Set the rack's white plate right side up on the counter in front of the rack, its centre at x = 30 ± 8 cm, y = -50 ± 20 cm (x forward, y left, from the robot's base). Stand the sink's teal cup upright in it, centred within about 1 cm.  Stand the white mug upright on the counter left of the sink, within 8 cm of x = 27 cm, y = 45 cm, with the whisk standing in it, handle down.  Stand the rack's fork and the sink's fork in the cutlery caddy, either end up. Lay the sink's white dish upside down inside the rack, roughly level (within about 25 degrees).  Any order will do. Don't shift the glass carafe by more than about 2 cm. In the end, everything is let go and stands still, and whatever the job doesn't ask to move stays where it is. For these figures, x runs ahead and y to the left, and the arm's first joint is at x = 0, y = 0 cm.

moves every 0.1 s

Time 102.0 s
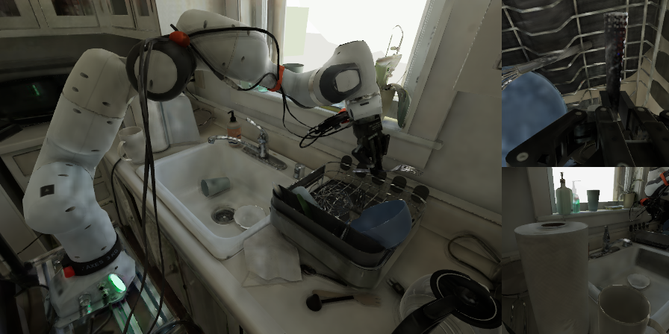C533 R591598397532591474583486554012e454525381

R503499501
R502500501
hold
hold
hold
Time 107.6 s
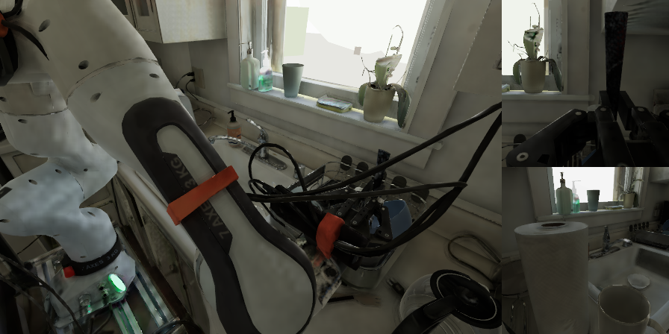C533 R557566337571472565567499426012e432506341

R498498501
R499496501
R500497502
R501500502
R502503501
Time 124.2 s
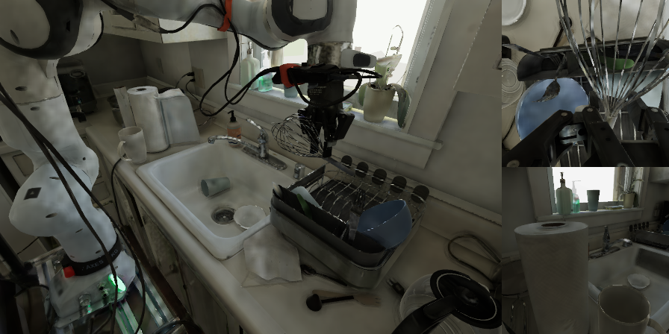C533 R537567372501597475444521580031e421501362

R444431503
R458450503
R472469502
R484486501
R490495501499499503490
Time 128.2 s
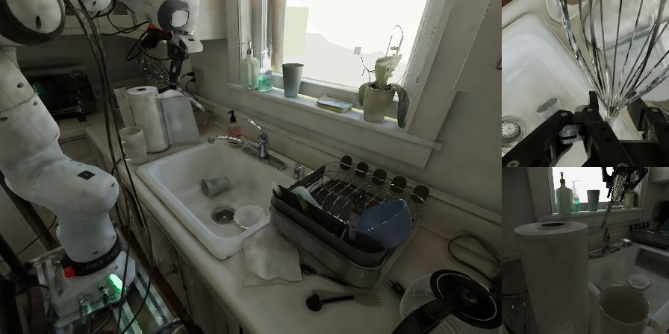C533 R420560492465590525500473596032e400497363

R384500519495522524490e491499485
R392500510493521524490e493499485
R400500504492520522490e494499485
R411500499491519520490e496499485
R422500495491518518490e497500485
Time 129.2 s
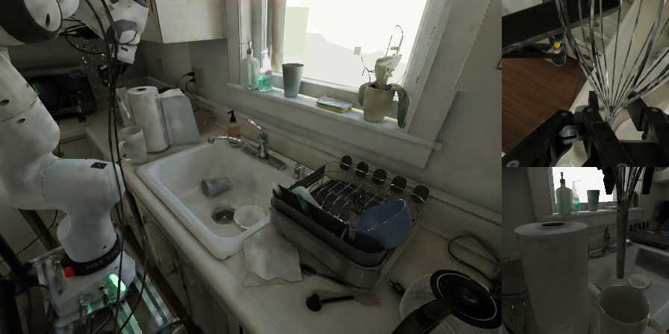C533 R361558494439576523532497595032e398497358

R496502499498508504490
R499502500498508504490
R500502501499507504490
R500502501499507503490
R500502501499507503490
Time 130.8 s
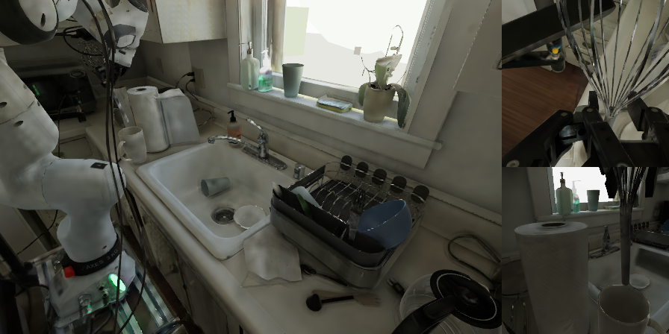C533 R360560494438574526539500592032e398497356

R504539500
R505547500
R505549501
R505547501
R505548501
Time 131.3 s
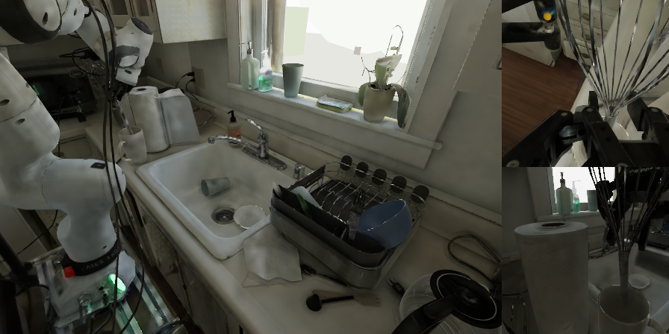C533 R362576493439575526540501591032e398497359

R505548501
R505546501
R504543501
R504537501
R503531502
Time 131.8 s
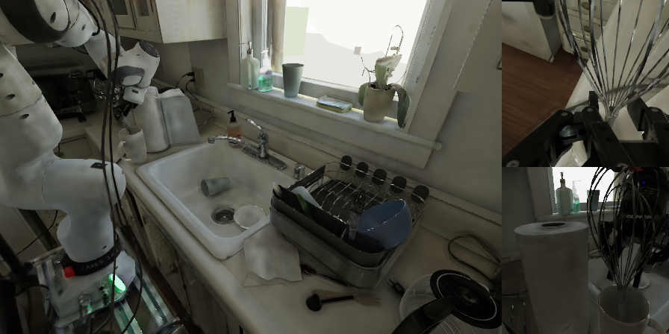C533 R364592492439575526541501591032e397497364

R502525502
R501521502
R501518503
R501514503
R500513503
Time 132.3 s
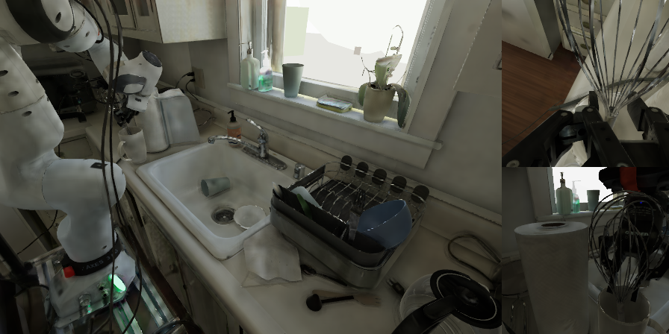C533 R365598491439575526540501591032e397497367

R500512503
R500512502
R500511502
R500510502
R500508503
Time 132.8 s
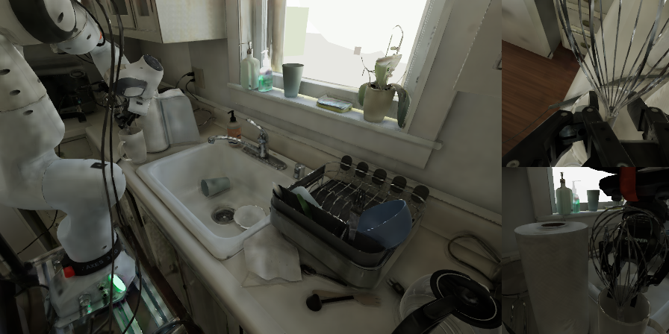C533 R366601491439575527540501591032e397498368

R500506503
R499505503
R499504503
R499504503
R499503503
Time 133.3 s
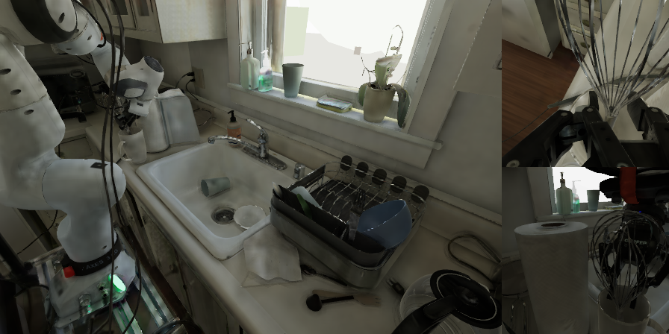C533 R366602491439575526540500592032e397498369

R499502503500499500532
R499501503500500500532
R500499503500500500532
R500498503500500500524
R499498502500500500515
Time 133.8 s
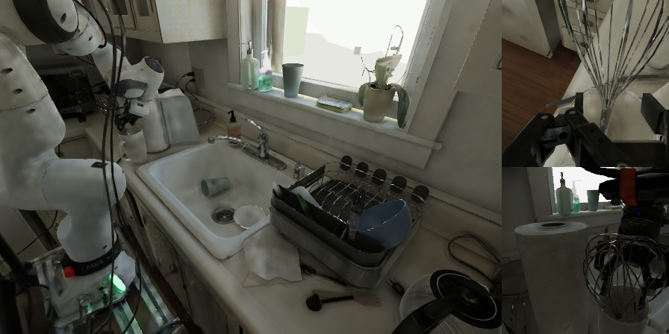C533 R366602492439575526539499592060e398498369

R499499501500500500506
R499500500
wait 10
R514483494
R528466488
R540463482500500496500
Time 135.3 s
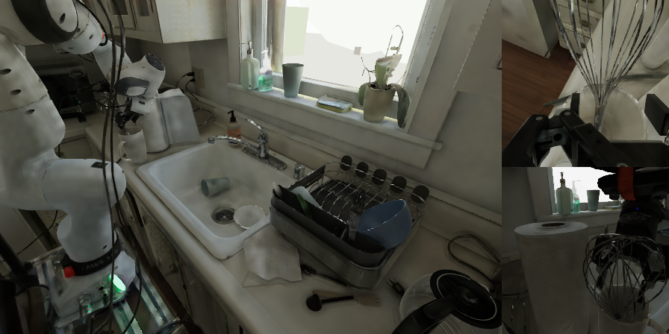C533 R369599492439575528540498592063e398498368

R547464476500499493500
R543481474500499488500
R537499473500499484500
R532519473500499480495
R532531476501499476500
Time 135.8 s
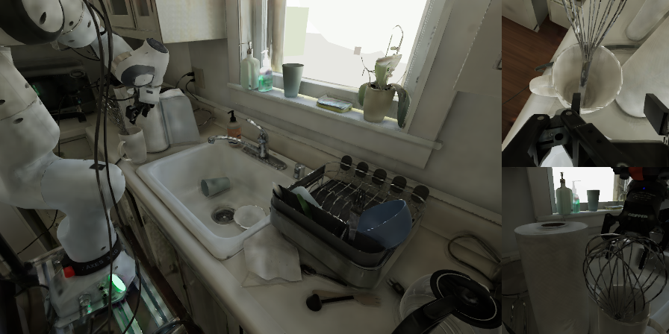C533 R384595488452583529537489592060e399497359

R533537477502499474495
R535538478502499474500
R538536479502497474500
R540534479501496475500
R531524482500496482500
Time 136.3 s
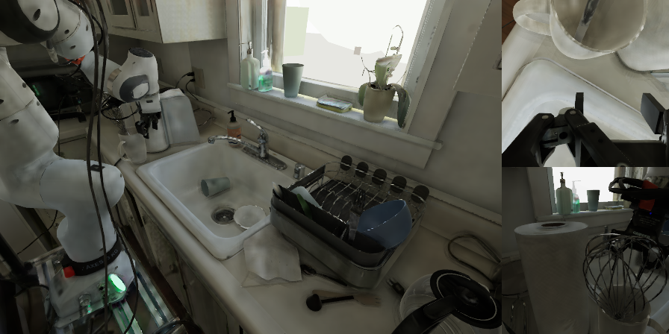C533 R395608484478593530529476593056e397497359

R533523484499495483500
R537524486498493482500
R531521488498494485500
R533524489497493485492
R536526489496491485492
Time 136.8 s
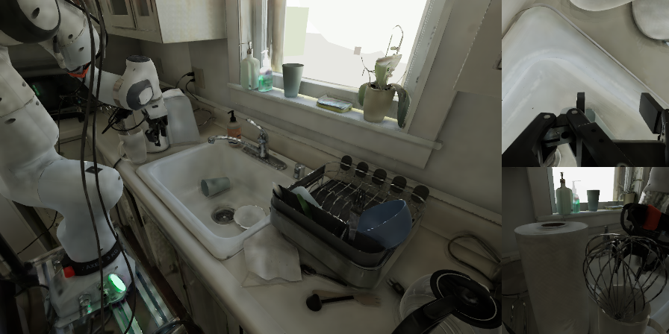C533 R405614481492596528517474595054e397497360

R530522490497493487495
R534523490496491487500
R537524490495489486500
R533520490495490488500
R536522491494488488494
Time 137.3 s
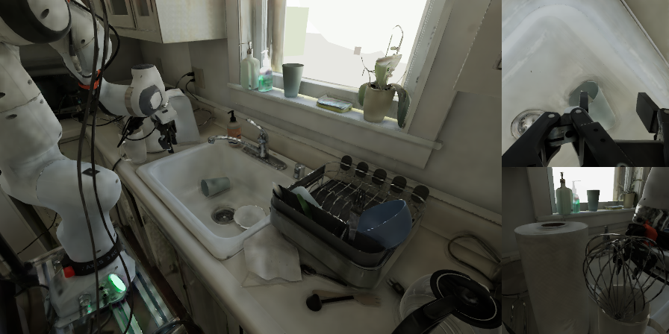C533 R417622479504597523503477597048e398497366

R538524492493485487494
R533520494494486489500
R535523495493485488500
R538526496492483487500
R530520498494487490500
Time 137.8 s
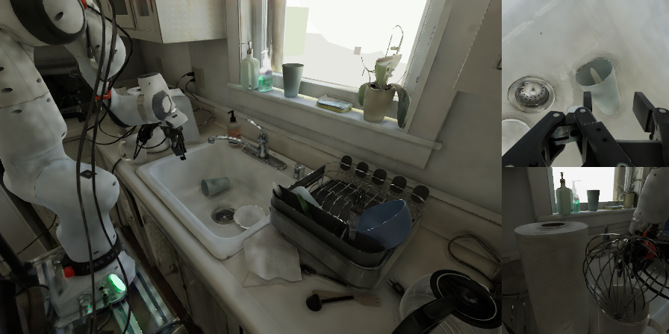C533 R429631476516597516483486598042e401499373

R531524498493486489494
R532528499492484488494
R533535498491481486495
R532542499491480486500
R524534500493485489500
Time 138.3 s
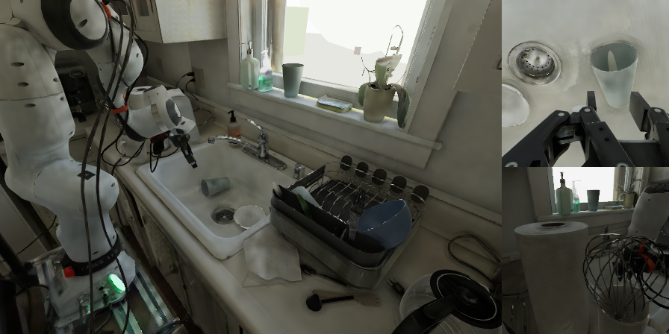C533 R437640475527596511464499593036e406501382

R519537502493485490500
R516540504492483489500
R512531504494487491500
R510534505494487491500
R509532505495487491500
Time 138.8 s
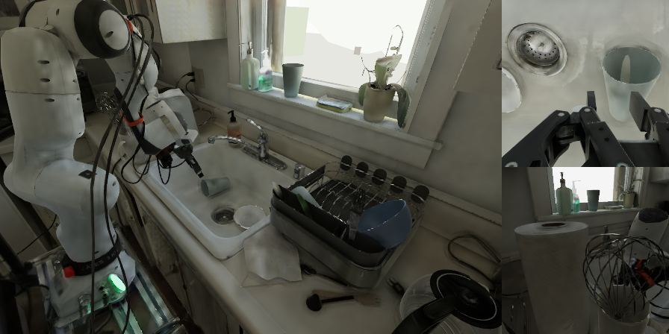C533 R442654474536593508447513584036e410507394

R509531505495487491500
R507523503496490493500
R507520504497491494500
R507516503497492494500
R508515503497492494500
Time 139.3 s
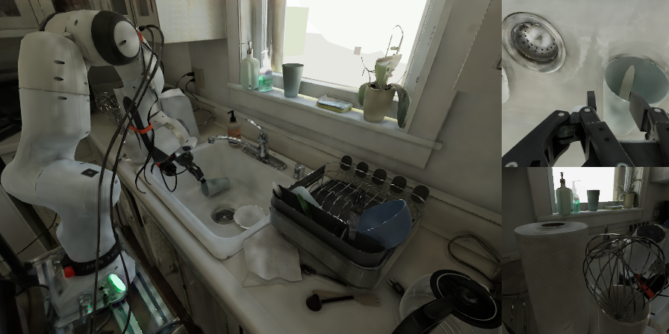C533 R443663475541591508440520577036e411512402

R507513502498493495500
R507512501498494495500
R507510501498495495500
R507510501498495495500
R507509501498495495500
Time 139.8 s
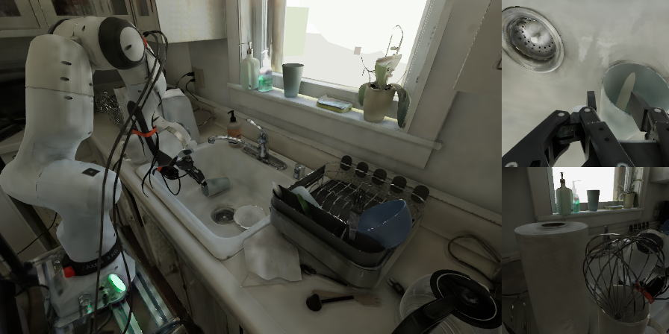C533 R443668476543590508435525572036e412515406

R507507500498496495500
R507504500499497496500
R507501500499498496500
R507499500500498496500
R507498499500499497500
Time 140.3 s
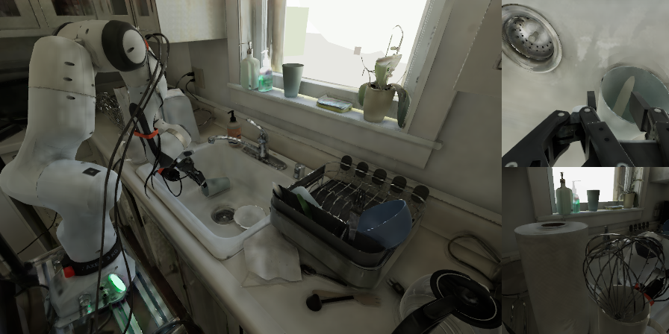C533 R443670476544589509434526570036e412516408

R507498499500499497500
R506498498
R504498499
R502499499
hold
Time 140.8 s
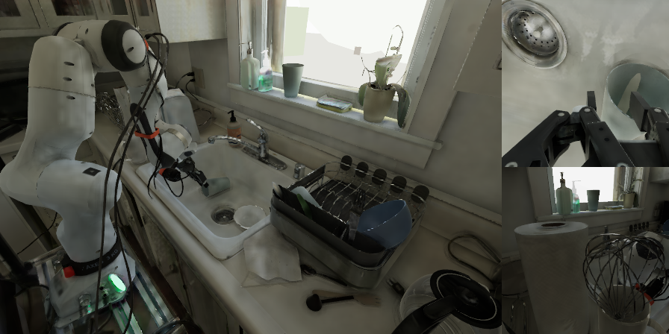C533 R445669476546588509434528570036e411517408

hold
hold
R504509501503499498500
R509518501506498495500
R513527503508497494500
R514534505509497493500
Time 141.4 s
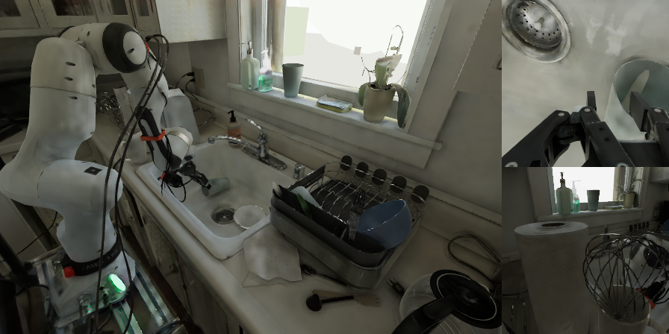C533 R448671475551585514434528570036e411518410

R511532507506498496500
R508527507503500499500
R505519507
R504513506
R502508503
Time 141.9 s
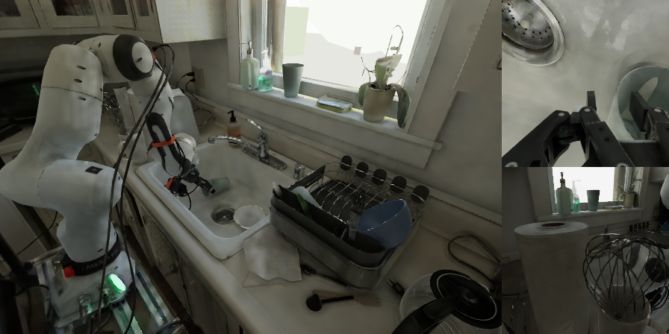C533 R452679478555581519434527570036e411525417

R500506501
R498505499
R497505499
R497505498500499502465
R497505499500499502465
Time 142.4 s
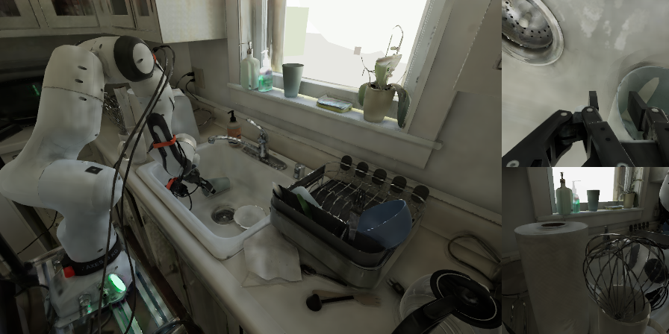C533 R452680478555581520434527570027e411526417

R498504499500500502468
R498502500500500502478
R498501500500500502487
R499501500500500501493
R499501499500500501493
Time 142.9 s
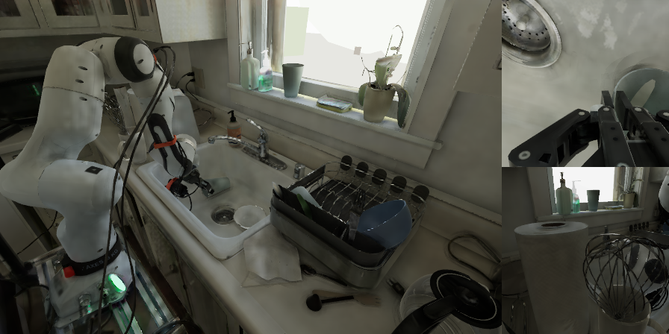C533 R452681478554582520434526570008e411526417

R499501499500500501493
hold
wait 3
R499496498498500500493
R498491497496500501493
R497483494494500501493
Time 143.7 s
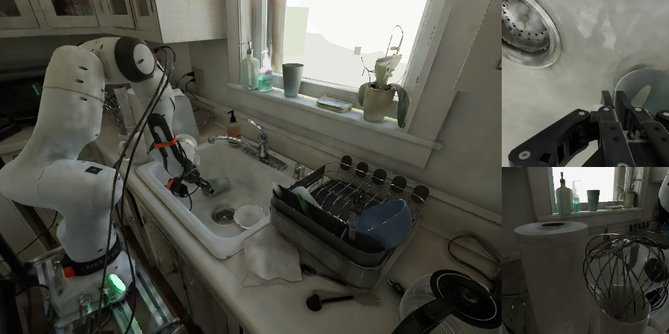C533 R452681478553582519434526570008e412525417

R496476491492500502493
R495468485490500502493
R496460480489501501493
R497465481492501501493
R498472483494500500493
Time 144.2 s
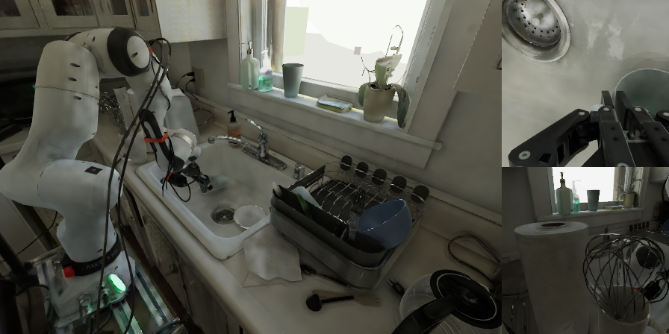C533 R451674477550586512433530568008e411521413

R499481484496500499493
R499487486496501498493
R499490488497501498493
R499490490497501498493
R500490491498501498493
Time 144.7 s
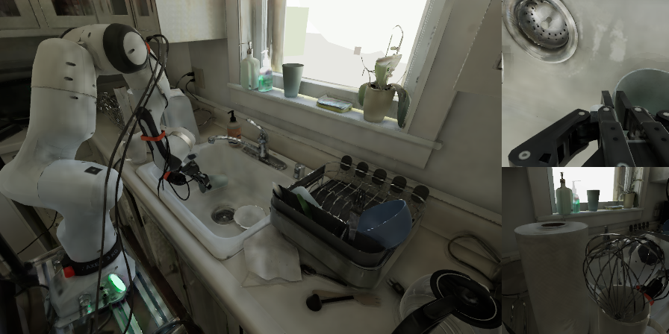C533 R450672475550586510432531566008e411518410

R501491494
R501494496
R501497498
hold
R500502501
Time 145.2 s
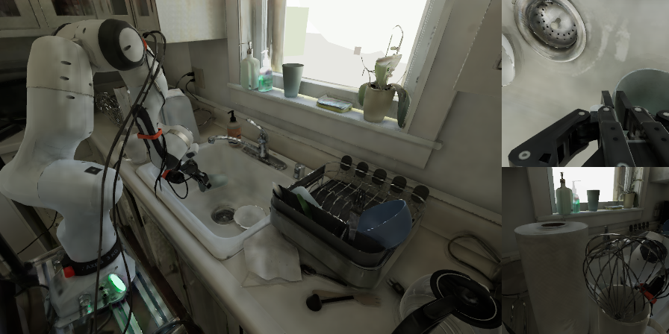C533 R450669473551585509433533567008e410516408

R500502502
R500502502
R500502502
R501502502
R501502502
R501502502
R501502502
R501489492492501500493
R502476482484502499493
R501462475478502498493
R500452470476502498493
R499447466475501499493
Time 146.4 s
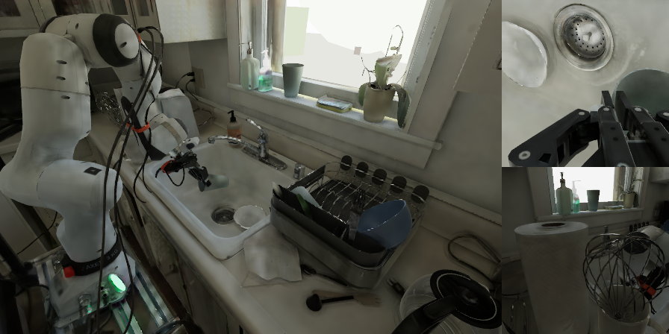C533 R451661466553584487437549560008e409513404

R501447463475501500493
R504448460476499502493
R507449459477499504493
R511451457479497506493
R513452455481497508493
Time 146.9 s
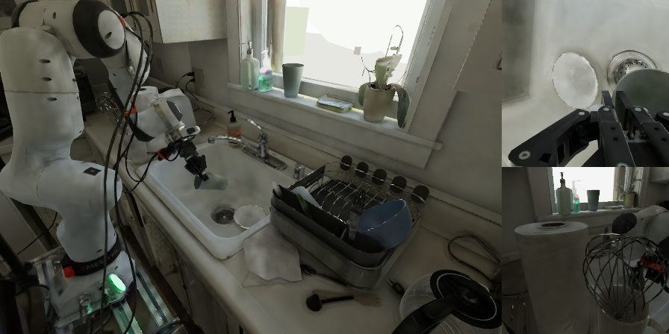C533 R453644451550578461434563541008e406506394

R515453452483495510493
R515454448485495511493
R517455443487494514493
R518455440488493515493
R520455436489492517493
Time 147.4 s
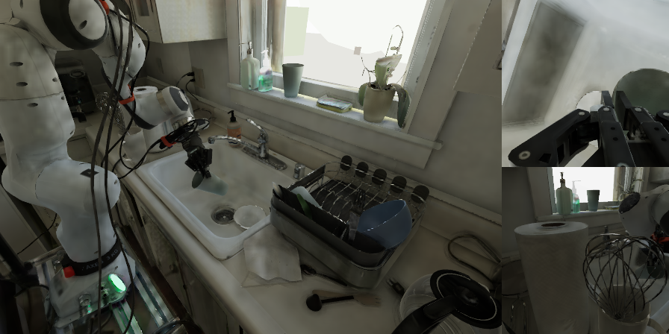C533 R459630434541575448423559524008e406501382

R521455434490492519493
R520456434491492520493
R520457434491492520493
R517462442493492517493
R515467449494493515493
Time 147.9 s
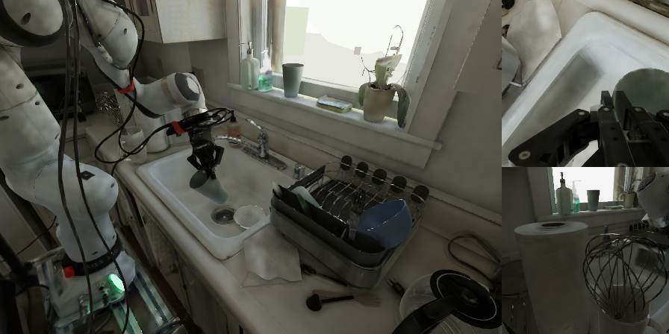C533 R468613408526574438408538507008e403497362

R513471455495493513493
R510480469497495509493
R513482469497495507493
R516481467496494507493
R520479461495494507493
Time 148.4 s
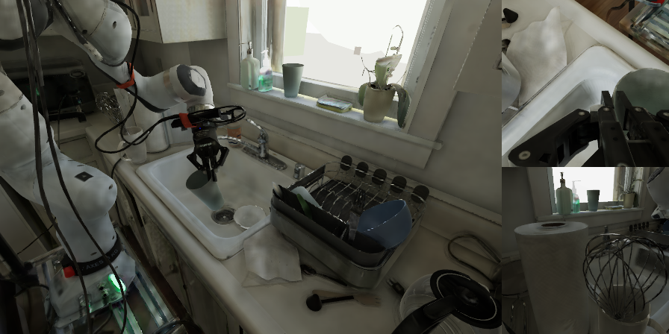C533 R470606397519574435403524500008e401497354

R519482469496495504493
R522483468496494503493
R524483465496493503493
R527482460495492504493
R530483457496491504493
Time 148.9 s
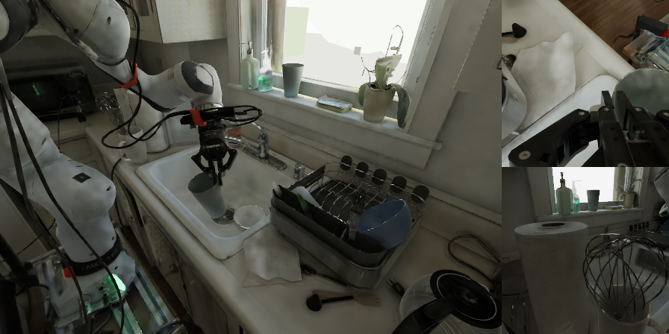C533 R478601383515571431401512491008e400497349

R532484456496491504493
R532485456496490503493
R533487457496490502493
R534490458497490501493
R535492459498489501493
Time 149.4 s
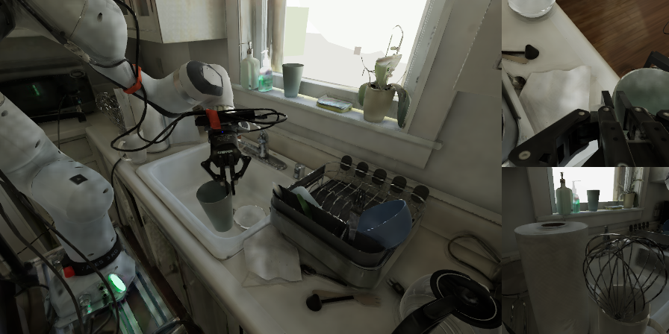C533 R487597368516568429402504482008e399498344

R527495472500491499493
R529498473501491499493
R532499473501490498493
R537500468500488498493
R531501474501491498493
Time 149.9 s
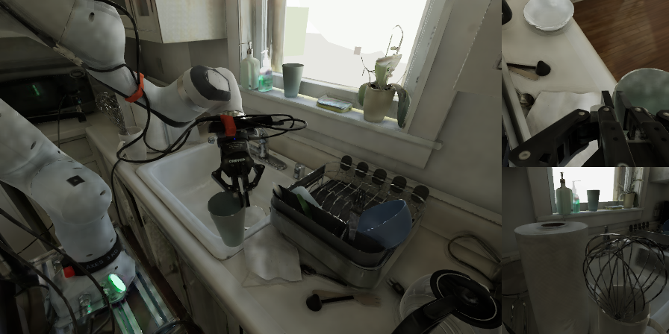C533 R497595355520567428404499472008e397498340

R531501474501490498493
R533501473501489498493
R537500468501488497493
R530500475501490497493
R530500474501490498493
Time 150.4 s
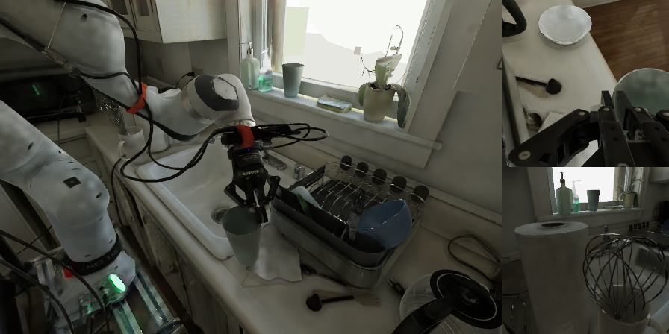C533 R506596343525566429407497464008e397499338

R532500474501489498493
R537501469501488498493
R531500475501490498493
R532500474500490498493
R536498473499490498493
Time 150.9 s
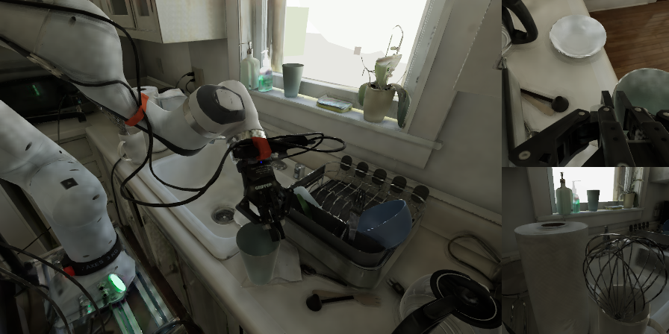C533 R514597333531567432411495455008e397499336

R541498469499489498493
R536497475499491498493
R537497473499491498493
R540497472498490498493
R544498467498489499493
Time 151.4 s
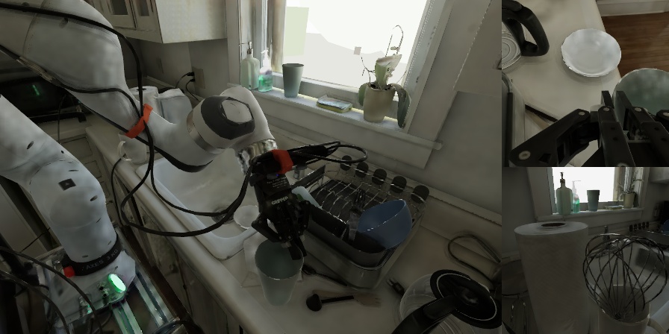C533 R524597322537567436416494446008e398499336

R537498473498491499493
R538497472497491499493
R541497471497490498493
R544497467496488498493
R537497472496490498493
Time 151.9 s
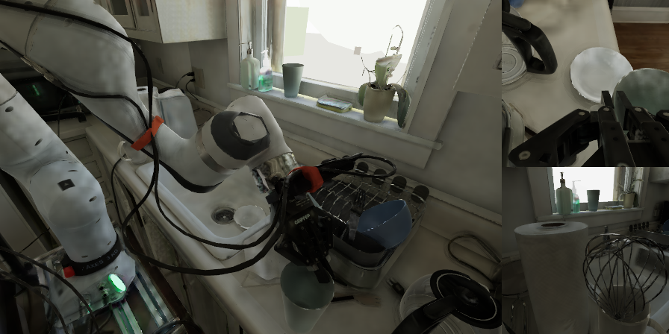C533 R534598311542567439422493438008e405499340

R537497470496491499493
R539497470496490499493
R542497468496489499493
R536496472496491499493
R533497475496492499493
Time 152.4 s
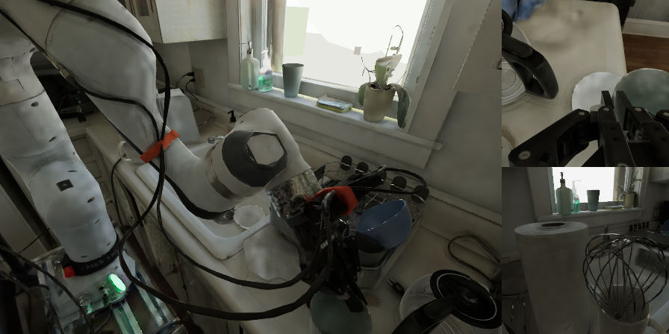C533 R543598300547566442428491431008e414499347

R531497480497493499493
R529498483498494499493
R526497484498494500493
R523497487498495499493
R520497489498495499493
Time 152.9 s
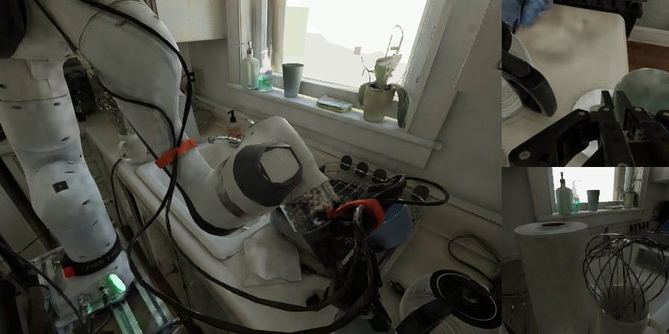C533 R550599293550566443432488427008e424501355

R518497491499496499493
R517497492499496499493
R516496493500496499493
R516496495500496498493
R514497497500496498493
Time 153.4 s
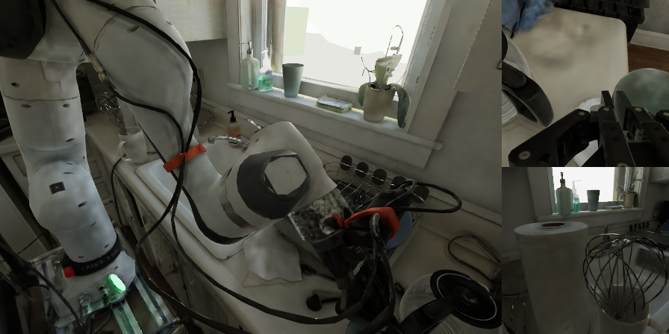C533 R552599290550566444434487426008e428503357

R512497499500496498493
R511497501500497498493
R510496503500497498493
R510496503500498498493
R509496503500498498493
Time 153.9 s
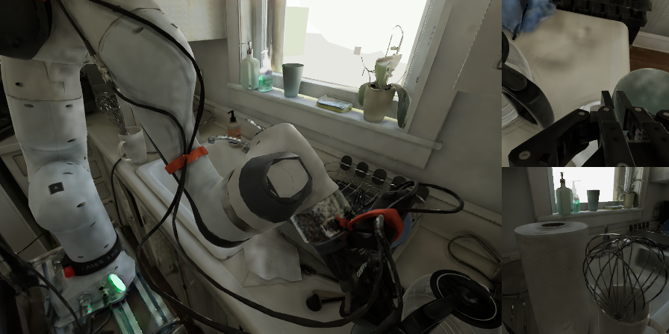C533 R553599289551565444435487425008e429503358

R507497502
R505498501
R503499500
hold
hold
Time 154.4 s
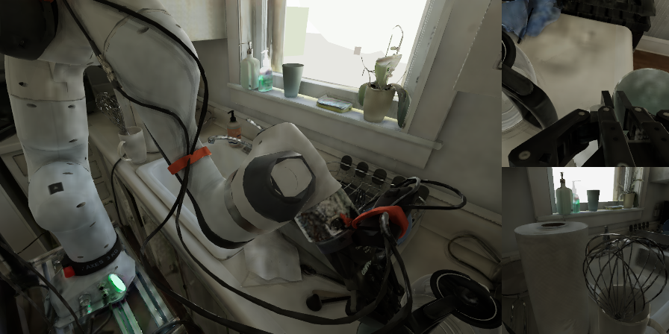C533 R555598290553564445436487424008e431504359

hold
hold
R499513501
R500523501
R500525500
R499526499
